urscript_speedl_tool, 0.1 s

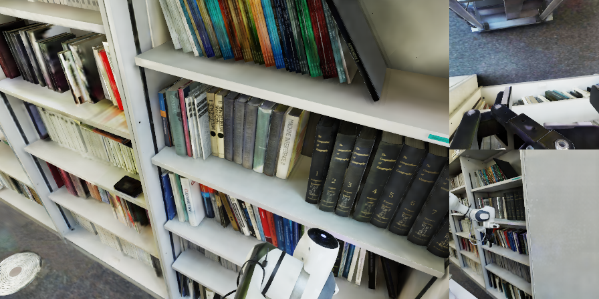R 162 875 344, -15 98 -14, -84 -5 55, 88. Camera 1145, 0 61 79, 100 -1 0

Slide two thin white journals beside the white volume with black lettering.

speedl(in_tool([0.015, 0.190, -0.192, 0.82, -0.39, 0.09]), a=5)
rq_move(0)
